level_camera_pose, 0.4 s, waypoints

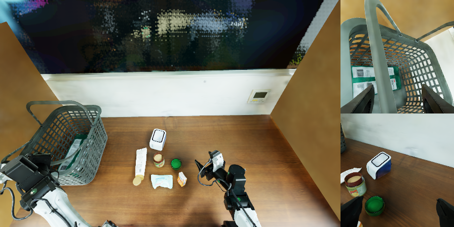R 154 685 344, -51 22 83, 85 1 52, 79. L -549 557 274, -67 39 63, 22 -71 67, 56. Camera 894, -1 73 69, 100 2 0
R538671336449522583585501552079 L363639319433539563522429567056

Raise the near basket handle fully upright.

R538671336449522583585501553081 L364625327434536566531433567056
